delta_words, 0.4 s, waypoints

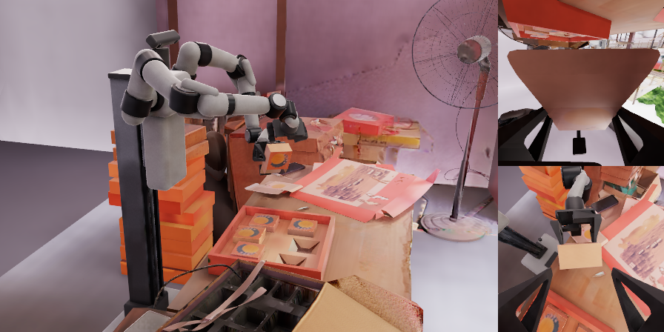R 119 554 1781, -16 72 67, 98 1 22, 86. L 96 642 1848, 31 7 -95, 95 5 31, 80. Camera 824, 0 34 94, 100 0 0

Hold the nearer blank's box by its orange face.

R left 3 down 41 near 26 tipaway 28 cw 4 tipleft 7 open 4 L right 0 tipaway 0 close 3
